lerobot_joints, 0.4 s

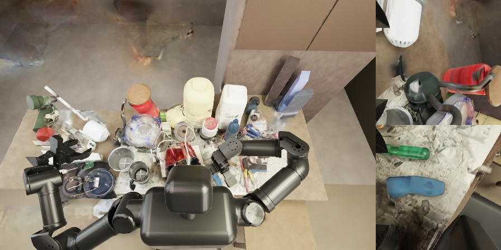R joints 73 -126 -60 -134 27 -36 64, 244 -154 57, 1 1 -100, -48 88 1, 94. L joints 39 55 67 -111 35 47 -65, 365 545 210, 69 -41 -59, -49 -87 3, 94. Camera -88 2 1229, 49 0 -87, -1 -100 0
{"right_j1.pos": 73.2, "right_j2.pos": -126.3, "right_j3.pos": -59.7, "right_j4.pos": -134.0, "right_j5.pos": 26.8, "right_j6.pos": -35.9, "right_j7.pos": 64.2, "right_grip.pos": 100, "left_j1.pos": 39.3, "left_j2.pos": 54.6, "left_j3.pos": 67.3, "left_j4.pos": -110.6, "left_j5.pos": 35.5, "left_j6.pos": 47.0, "left_j7.pos": -64.8, "left_grip.pos": 100}

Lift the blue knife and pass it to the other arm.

{"right_j1.pos": 73.5, "right_j2.pos": -127.1, "right_j3.pos": -59.6, "right_j4.pos": -133.5, "right_j5.pos": 27.2, "right_j6.pos": -37.0, "right_j7.pos": 63.9, "right_grip.pos": 100, "left_j1.pos": 39.3, "left_j2.pos": 54.6, "left_j3.pos": 67.3, "left_j4.pos": -110.6, "left_j5.pos": 35.5, "left_j6.pos": 47.0, "left_j7.pos": -64.8, "left_grip.pos": 100}
